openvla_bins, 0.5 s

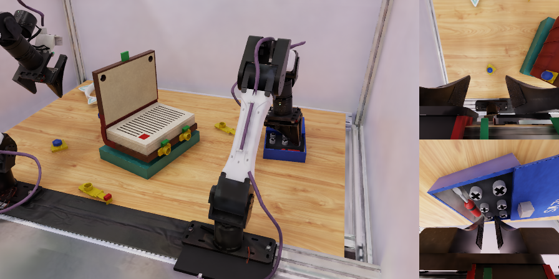R 260 0 1118, 12 87 47, 43 -48 77, 25. L -483 -147 1089, 19 42 89, 95 16 -27, 89. Camera 623, 0 -86 -52

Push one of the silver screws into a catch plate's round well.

128 129 128 128 128 128 0 128 128 128 128 128 128 255
